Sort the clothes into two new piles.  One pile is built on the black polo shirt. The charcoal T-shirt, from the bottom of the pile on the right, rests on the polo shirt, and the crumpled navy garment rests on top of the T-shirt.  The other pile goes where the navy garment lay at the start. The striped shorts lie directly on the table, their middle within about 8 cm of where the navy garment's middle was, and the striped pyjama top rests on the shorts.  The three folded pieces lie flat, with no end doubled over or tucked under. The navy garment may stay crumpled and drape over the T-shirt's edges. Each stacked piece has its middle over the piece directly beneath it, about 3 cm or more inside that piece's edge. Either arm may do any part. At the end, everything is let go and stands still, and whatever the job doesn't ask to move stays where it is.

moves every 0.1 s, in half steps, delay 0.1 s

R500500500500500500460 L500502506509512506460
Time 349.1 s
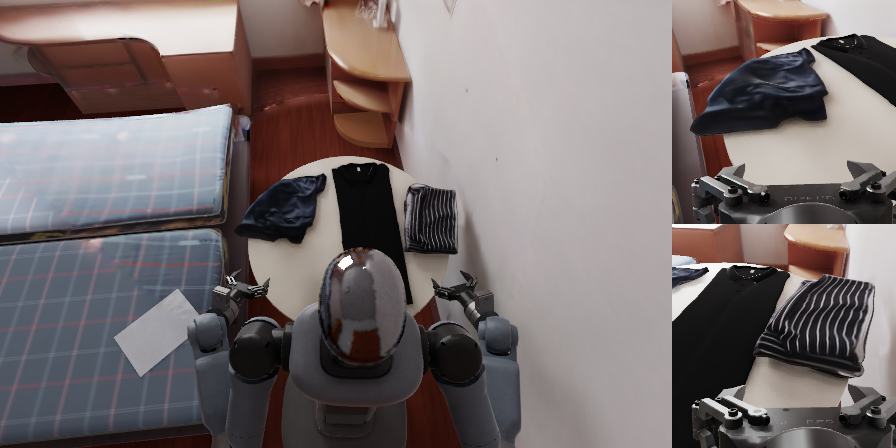C561 R591785359479555581597498526103e587741212 L429786361526557578595498470103e440751217

R500500500500500500460 L499502513516524513460
R500500500500500500460 L494512510517528516460e436474498
R500500500500500500460e526476495 L496512509518530514460e433474501
R500500500500500500460e530472495 L493516508516528513460
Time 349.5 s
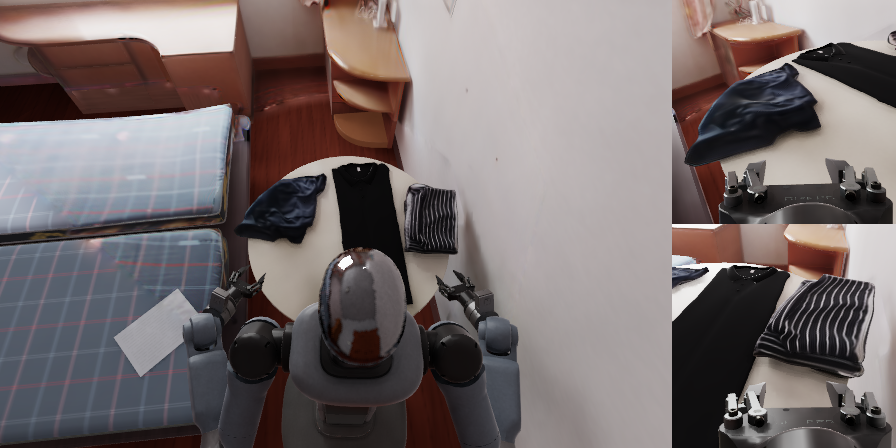C561 R592785360480555581597498526057e588740211 L429785364535550579588511455057e433749218

R497504497498498499472 L494512510516528513471
R498500499500500500487 L495510513518528514487
L495510513518528514500
Re525476497 L493512512517528516500
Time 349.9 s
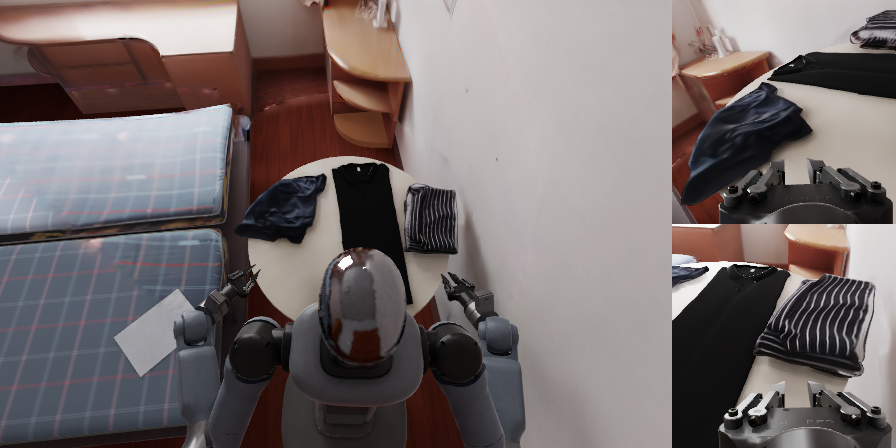C561 R592785359480556581597498526023e591737211 L429786367547543577575526440023e423749222

Re529472497 L492510514519528516500
L494512515517528516500
L493514517517528516500
L493514519517528517500
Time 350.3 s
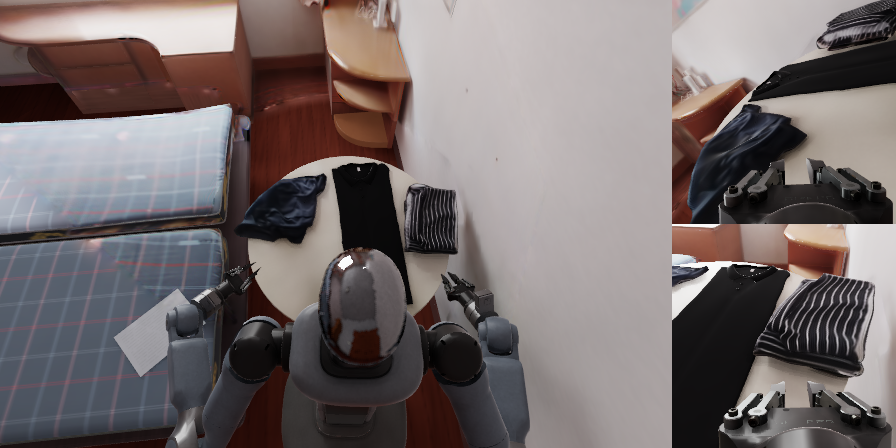C561 R591785359479556581596498526023e594734211 L429787370558538572557544431023e414751229

Re524478499 L492516520514528519500
Re528474500 L492516525513528520500
L491520529513528522500
L489524532512526524500
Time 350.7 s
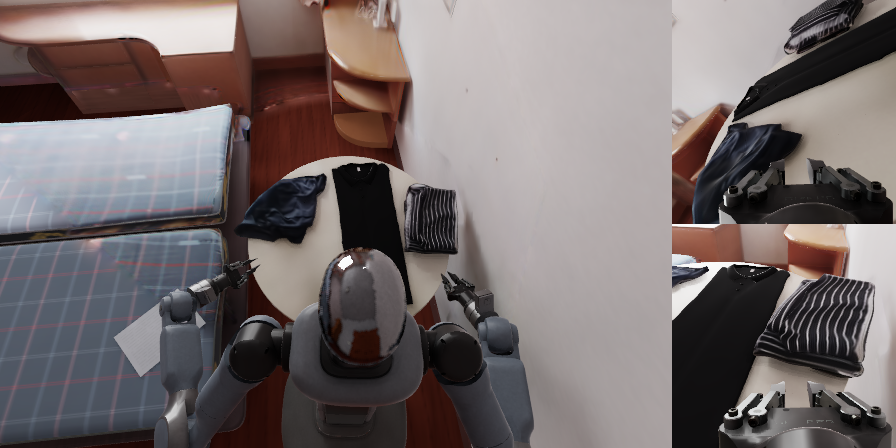C561 R591785359479556581596498526023e596732210 L429789374567540563535559427023e405752239

L490528537509524525500
Re521480502 L489534543505520530500
Re525476501 L488538551502518533500
L490534552500512532500
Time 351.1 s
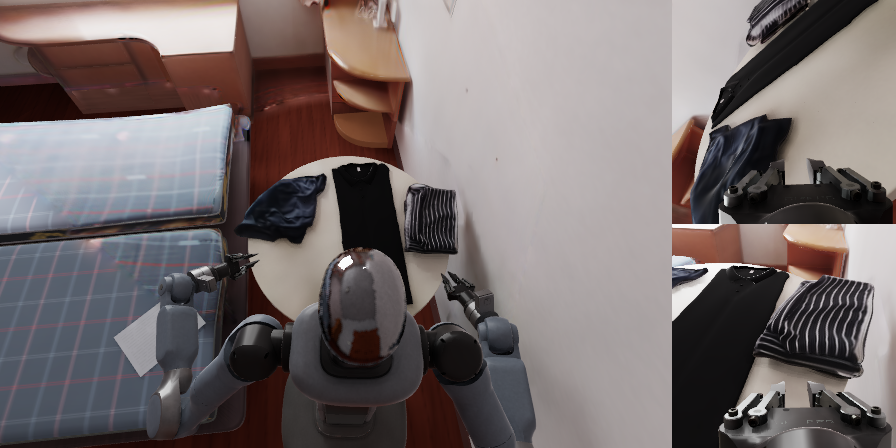C561 R591785359480555581597498526023e597730210 L427796382567551554509567426023e397753252

L490530546500508528500
L495526535498506521500
L496514522499502513500
Re521480502 L497512518500502511500
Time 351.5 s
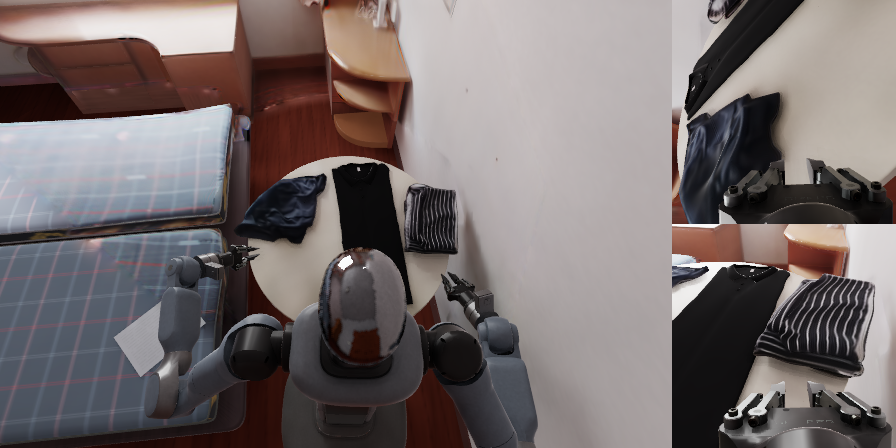C561 R591785359479556581597498526023e599729211 L425802390560563550492566426023e393754262

Re523478503 L497514518500502511500e483488521
L496510520498502510500e478484522
L494512515498502510500
L496510511499502508500
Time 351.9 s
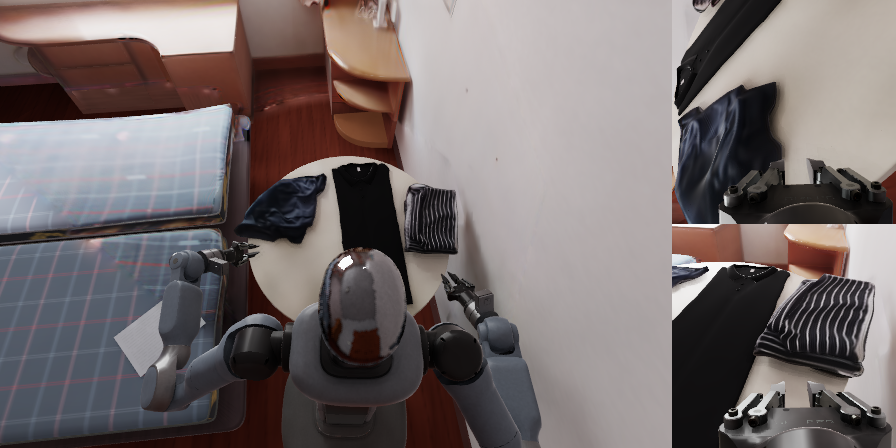C561 R591785359479556581596498526023e601727211 L425804393556567549486565425023e391752265

L496508509500500506500
Re516484502 L496506511500500506500
Re518482503 L498506510500502506500e484484513
L498506510500502506500e481482514
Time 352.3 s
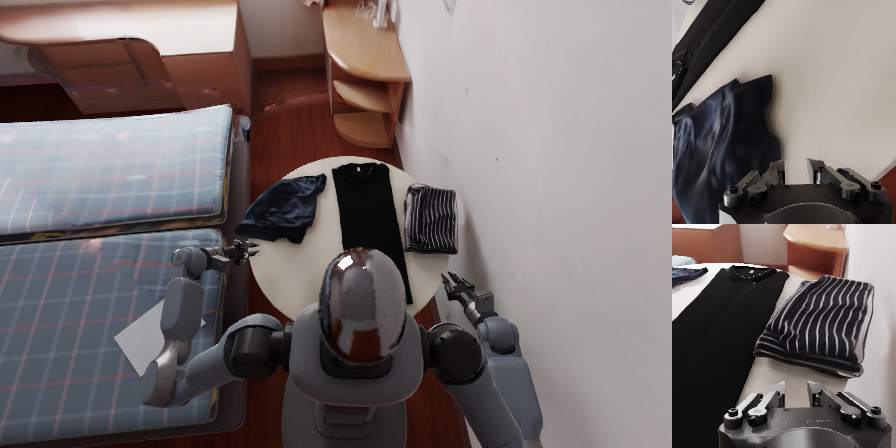C561 R591785359480555581597498526023e602726211 L424806395553570548483564425023e390752268

L495508507
L499504504
hold
hold
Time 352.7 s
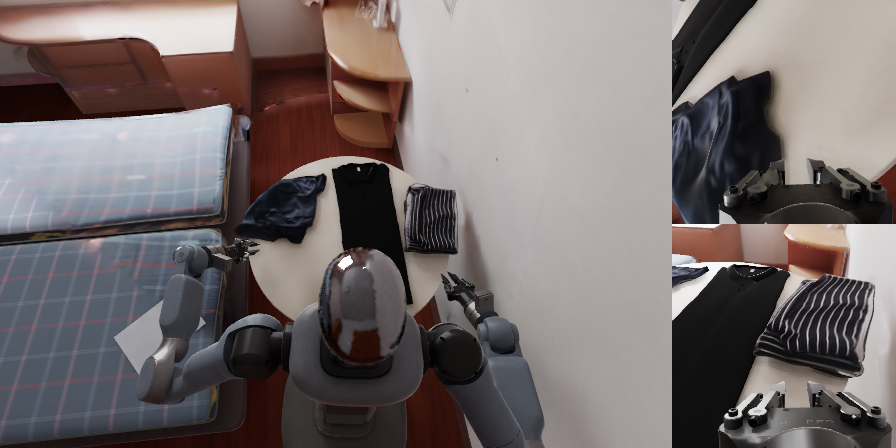C561 R591785359479556581597498526023e603725211 L424807396552571547481564425023e388750269

hold
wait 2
L498506499
L500510500
L500512500
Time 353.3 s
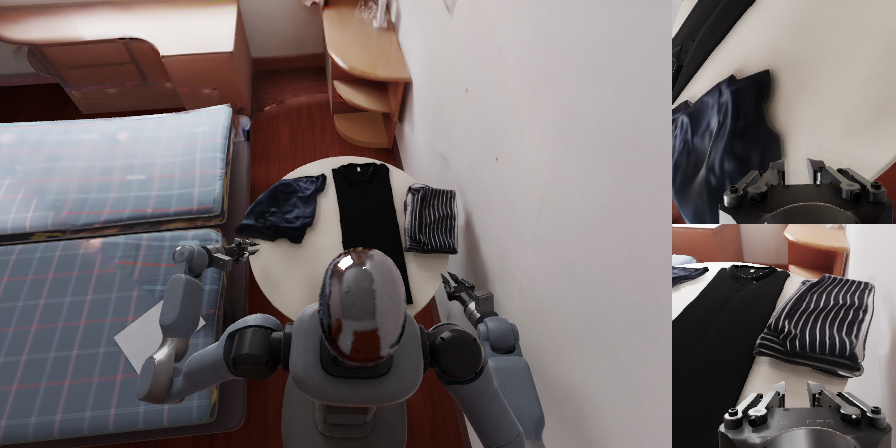C561 R591785359480555581597498526023e603724211 L424807397551571548481564425023e388750269

L503512499
L500512500e493490501
L503512499e490488503
L499512497
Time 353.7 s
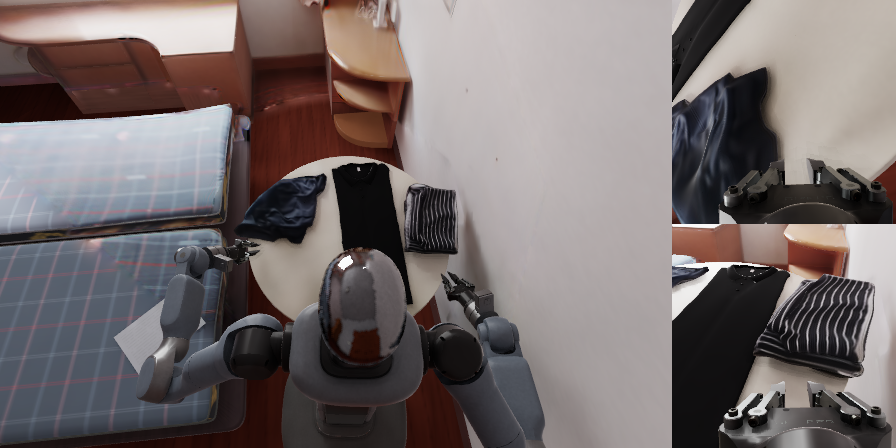C561 R591785359480555581597498526023e603724211 L424809397552571548481564426023e388750269

L501514496
L501512498
L503512499
L502512501e492490503
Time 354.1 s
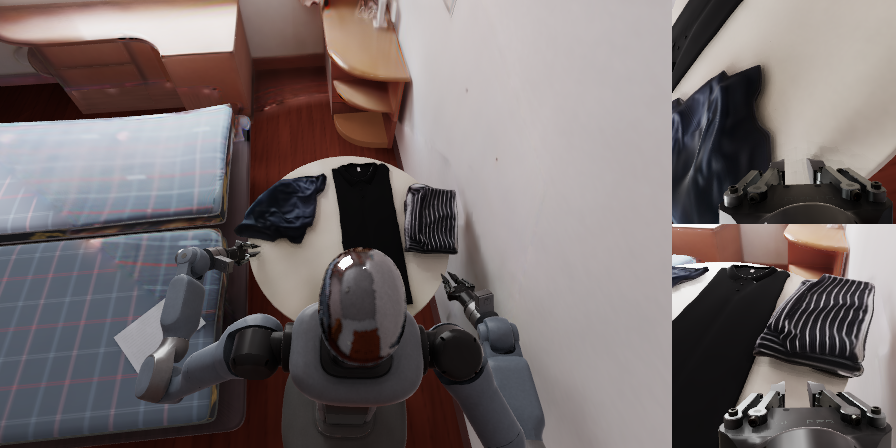C561 R591785359480555581597498526023e603724211 L424812397551571548481564425023e387749270

L500512500e490488504
L498516495
L500500500500500500500
L500500500
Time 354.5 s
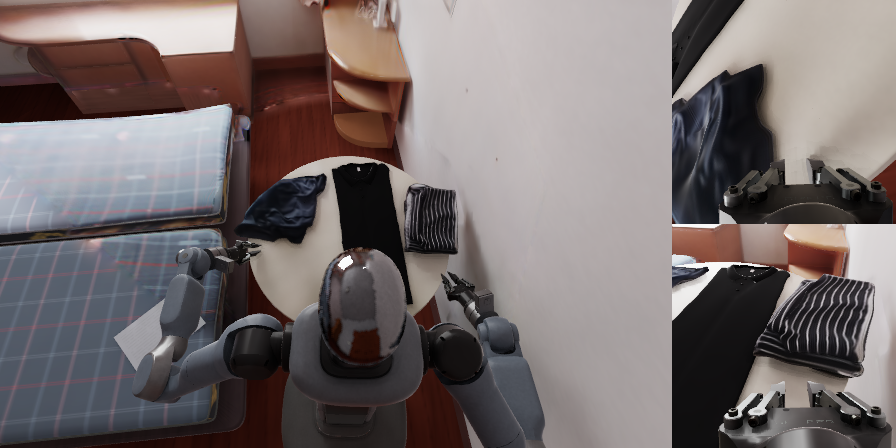C561 R591785359480555581597498526023e603724211 L424812398552570549481565426022e386748270

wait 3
R499496504503498499500e499506502
R492488514508492497500e498516506
R485478526514484491500e497532512
R479470537519478486500e494548519
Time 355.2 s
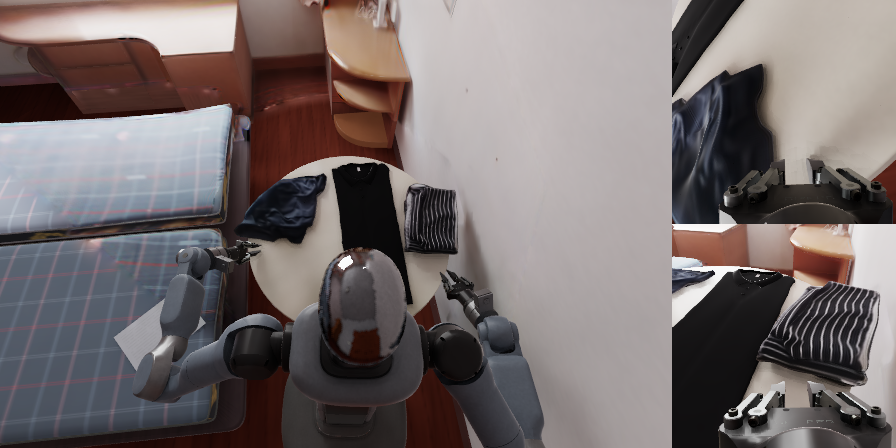C561 R590783361477553582595494531023e603727212 L424812398552570548481565426022e386748270

R472466543523472481500e492560525
R468466543525468475500e491570533
R465474538523464470500e490574541
R467484534520460465500e491578550
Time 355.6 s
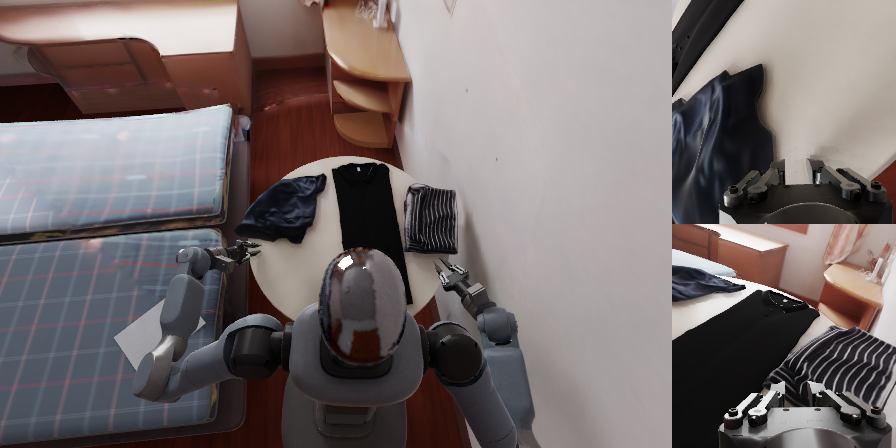C561 R583777369466544583583473549023e602738218 L424812398552570548481565426022e386748270

R474496533517460462500e490580558
R486510529513464458500e489578565
R500522526508468454500e488574568
R514530525503472454500e489568571
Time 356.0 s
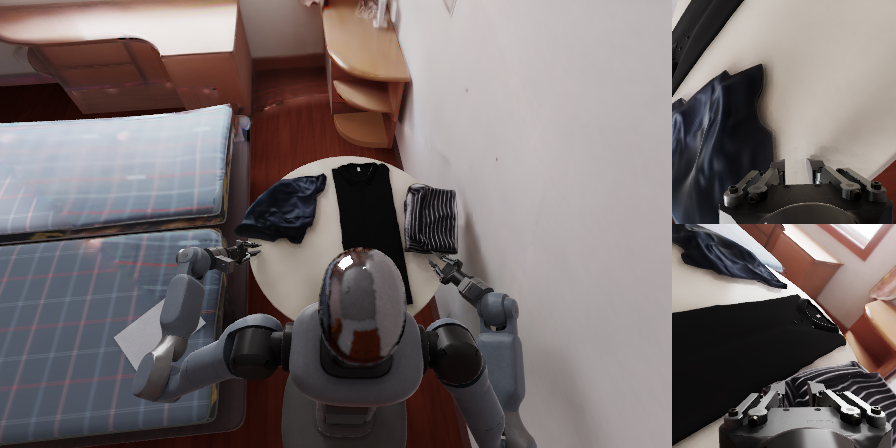C561 R578777375457549576554446565023e600753229 L424812398552570548481565426022e386748270

R527534524498476456500e491560572
R537534521496482457500e491550570
R544528520496486462500e491540561
R539522516495490470500e493532551
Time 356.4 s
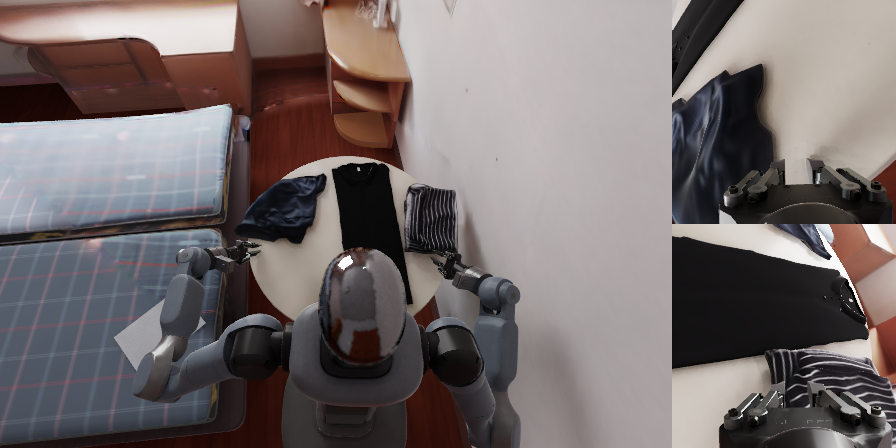C561 R584784378463564568522435573023e598765242 L424812398552570548481565426022e386748270

R536516512496496479500e495522539
R521508506498498488500e495514524
R509504504e496506509
R504502501
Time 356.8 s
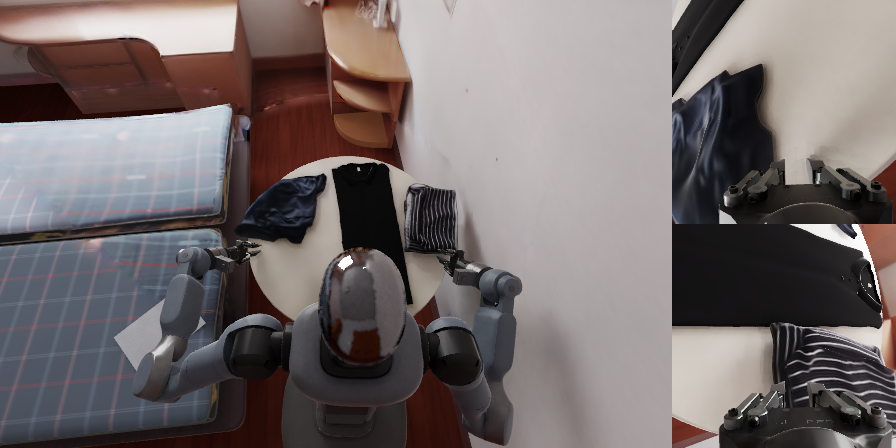C561 R590787380469570565510435575023e597769249 L424812398552570548481565426022e386748270

R504502501
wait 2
L499482523
L500466548498498499500
Re534474485 L500462549
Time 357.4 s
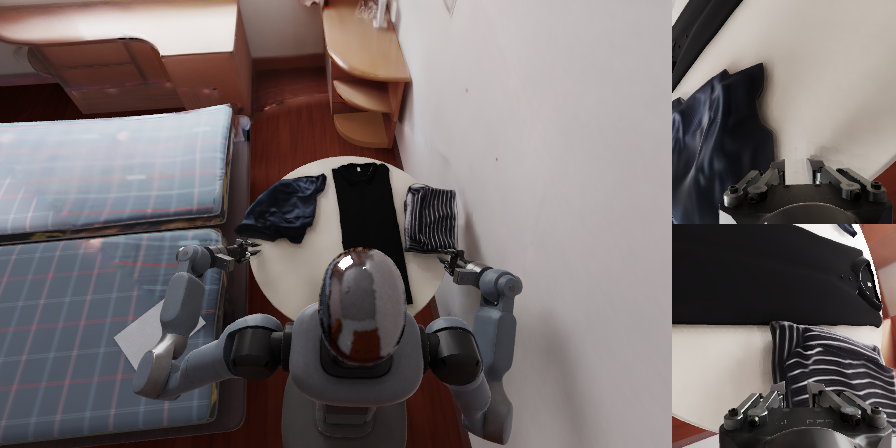C561 R590787380470570565510435575023e598769250 L424811400552571547481563425022e386748272

R496520522e545476501 L502478538
R491540539496500499500 L505496530
R488540547 L508498529
R495524535 L506496522e497496518
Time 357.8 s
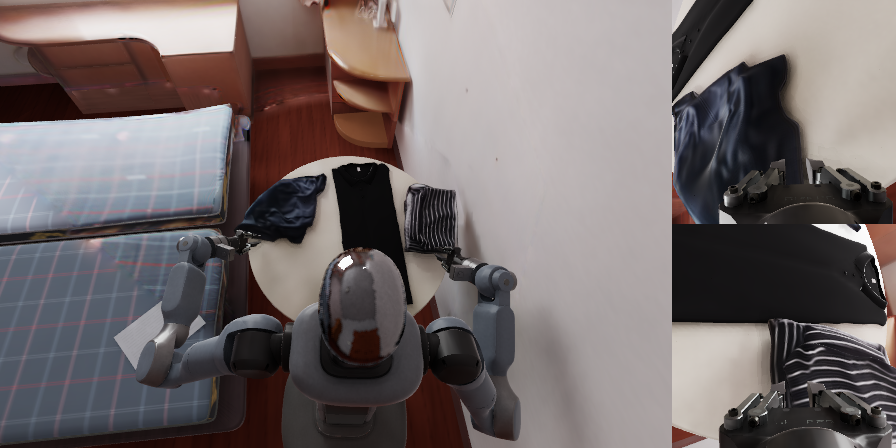C561 R589792386470571564510435576023e603767252 L424808406551571547481563425022e386749279

R501516530 L504502512e496494511
R504512532e525492523 L501504509
R507510531e526492521 L501506507
R505508519 L505500509
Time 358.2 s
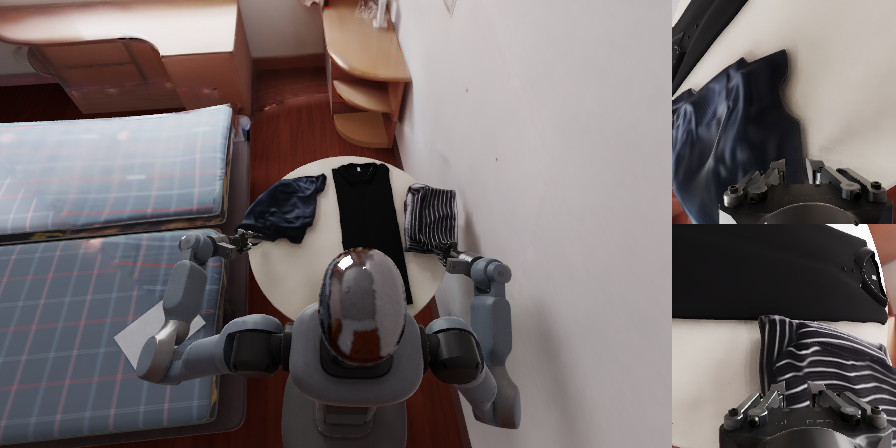C561 R589795392470571564510435576023e605768257 L425811408551572547481563425022e385749281

R504504517 L504500506
R504504517 L504500506
R505504515 L504502506
R503502508 L504500506e493492506
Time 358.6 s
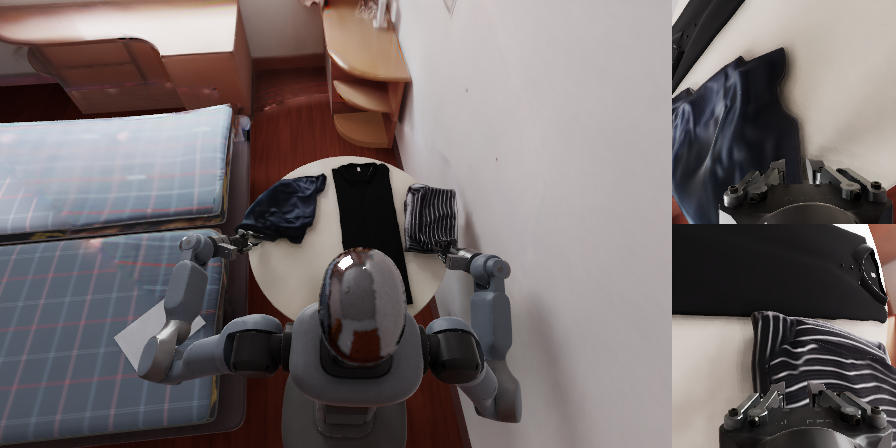C561 R589796395470571564510435576023e606768260 L425812408551572548482563425022e386749281

R504502506 L504496510e493490508
R505502509 L502496512
R504502510500502500478 L503496514500500500478
R503502508500502500478 L503494514500500500478
